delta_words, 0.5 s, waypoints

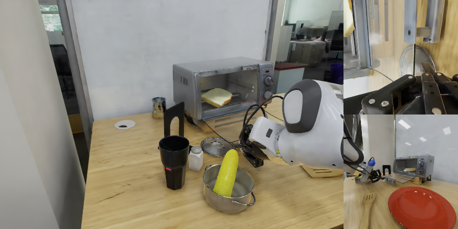R 210 369 570, -27 50 82, 21 86 -46, 1. Camera 407, -1 41 91, 100 3 0

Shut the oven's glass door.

R left 2 up 11 away 4 tipaway 0 close 1
